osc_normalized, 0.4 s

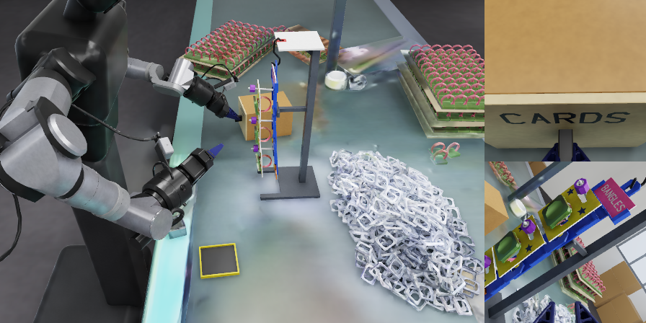R 339 -179 316, 50 87 1, 48 -29 83, 15. L 391 333 70, 75 15 -64, 19 -98 0, 9. Camera 384 -1032 962, 1 78 -63, 100 -2 -1

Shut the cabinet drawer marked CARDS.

[0.000, 0.000, 0.000, 0.000, 0.000, 0.000, 0.72, 0.053, 0.008, 0.020, 0.006, -0.004, -0.004, 1.00]
